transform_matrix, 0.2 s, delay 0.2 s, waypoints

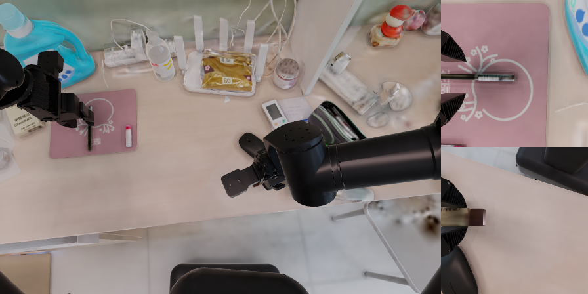R 342 -102 60, 2 0 -100, 90 43 2, 22. L 504 423 58, 8 1 -100, 12 -99 0, 40. Camera 167 11 849, 32 1 -95, 1 -100 -1
right matrix: -0.434 0.901 0.024 0.342 0.901 0.434 -0.005 -0.102 -0.015 0.020 -1.000 0.060; gripper: 0.022
left matrix: 0.989 0.125 0.081 0.504 0.124 -0.992 0.014 0.423 0.082 -0.004 -0.997 0.058; gripper: 0.040

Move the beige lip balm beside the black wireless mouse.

right matrix: -0.602 0.798 0.000 0.315 0.798 0.602 0.000 -0.041 0.000 0.000 -1.000 0.050; gripper: 0.012
left matrix: 0.989 0.121 0.083 0.504 0.120 -0.993 0.012 0.424 0.084 -0.002 -0.996 0.058
